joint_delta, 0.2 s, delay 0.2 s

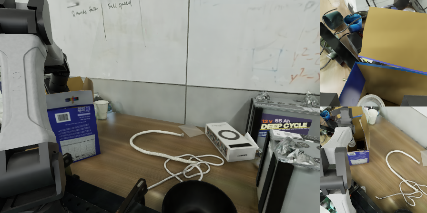R joints 50 123 91 -10 -20 -16, 321 450 198, 19 76 -63, 97 -25 -1, 26. Camera -77 -262 419, 84 42 -34, 44 -90 -2

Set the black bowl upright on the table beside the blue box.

R499492492506502504515
